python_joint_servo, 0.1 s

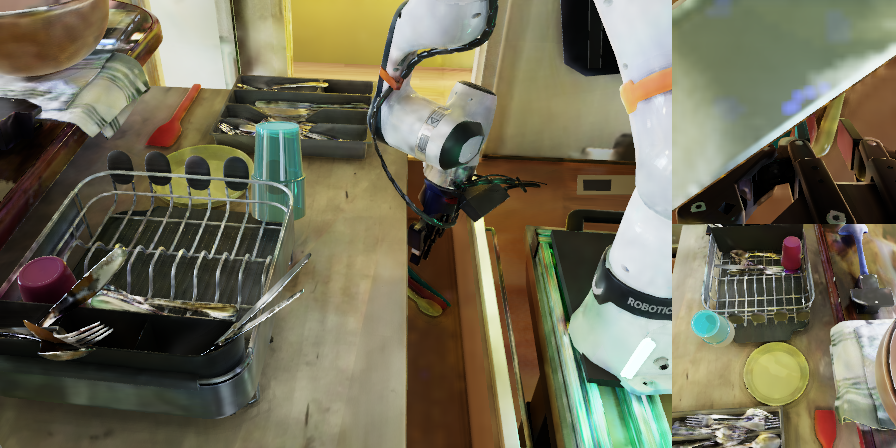R joints -31 37 -12 -139 84 158 -91, 274 -279 -155, 18 18 -97, 50 83 25, 25. Camera 339 601 636, 9 -77 -63, -99 -11 0
arm.servo_j([-0.538, 0.641, -0.204, -2.418, 1.458, 2.750, -1.592])
arm.gripper.move(0.025)

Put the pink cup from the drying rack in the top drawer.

arm.servo_j([-0.586, 0.424, -0.272, -2.523, 1.343, 2.690, -1.692])
